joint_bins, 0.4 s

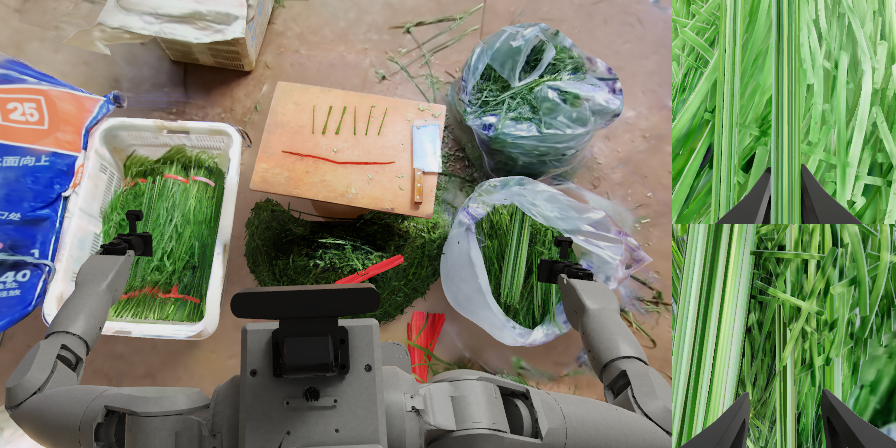R joints 21 -66 16 74 -72 -25 2, 371 -680 -73, 41 -6 -91, -17 -99 -1, 44. L joints 9 57 -40 -68 60 25 5, 532 539 -97, 49 -6 -87, -11 -99 0, 17. Camera 40 -33 1367, 33 -1 -94, -5 -100 0

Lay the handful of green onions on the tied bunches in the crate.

120 132 132 122 133 126 131 126 129 127 128 130 127 127 129 33
